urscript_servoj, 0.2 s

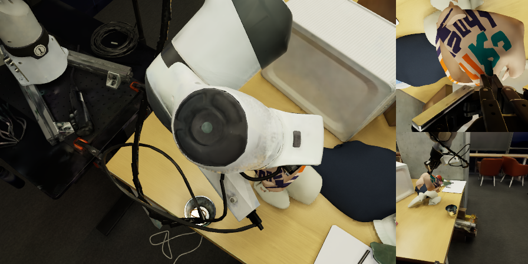R joints 1 42 -8 -71 44 112 -94, 771 77 262, 12 56 -82, -95 30 6, 9. Camera 796 -225 751, -30 41 -86, 81 59 0
servoj([0.0232, 0.7375, -0.1409, -1.2473, 0.7651, 1.9583, -1.6354])
rq_move(230)

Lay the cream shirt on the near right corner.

servoj([-0.0169, 0.6120, -0.1301, -1.4325, 0.7046, 1.8407, -1.8806])
rq_move(254)
